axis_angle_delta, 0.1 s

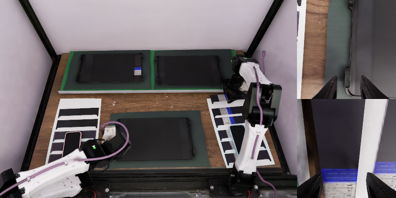R 426 -364 34, -1 1 -100, -100 -9 1, 51. L 157 194 71, 49 -1 -87, 5 -100 4, 26. Camera -161 38 953, 54 0 -84, -2 -100 -1

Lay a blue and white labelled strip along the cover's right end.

right position: -0.9 2.1 5.5; rotation: 0.00 -0.01 1.00 4.8; gripper: 4.1
left position: 3.6 0.7 2.1; rotation: -0.13 0.33 0.94 16.1; gripper: 6.6
